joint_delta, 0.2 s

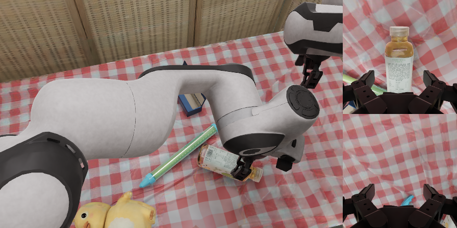R joints -21 15 2 -117 -1 132 45, 560 -441 177, 1 0 -100, -95 32 0, 85. L joints 3 49 -64 -109 61 115 -11, 387 -216 96, 11 12 -99, -83 56 -2, 85. Camera 117 31 867, 50 -11 -86, -22 -98 0

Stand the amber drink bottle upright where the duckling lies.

R500506500508502497500501 L497514498514488496517501
